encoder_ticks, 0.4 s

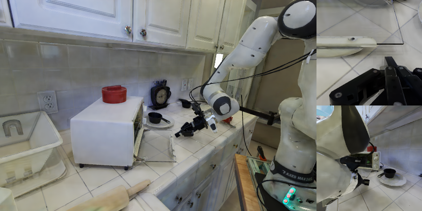R joints 8 5 -32 -154 122 137 25, 473 -108 21, 78 27 -57, 32 -95 -1, 0. Camera 348 647 435, 29 -90 -31, -94 -33 6
2141,2100,1684,294,3441,3611,2328,0

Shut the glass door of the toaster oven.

2143,2112,1683,301,3442,3607,2329,0
